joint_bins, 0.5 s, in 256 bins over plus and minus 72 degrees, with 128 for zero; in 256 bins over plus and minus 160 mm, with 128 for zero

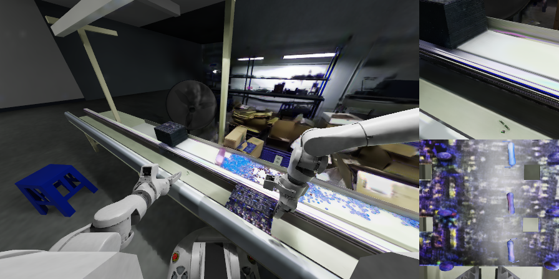R joints 55 -65 -152 -130 86 -58 -4, 182 -291 126, 0 0 -100, 84 -54 0, 11. L joints 110 0 -2 -162 -1 60 -1, 311 239 256, 89 0 -46, 0 -100 0, 118. Base. Camera -116 26 709, 86 0 -51, 0 -100 0

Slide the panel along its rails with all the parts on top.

116 147 143 138 148 132 119 26 128 128 128 128 128 128 128 252 128 128 128
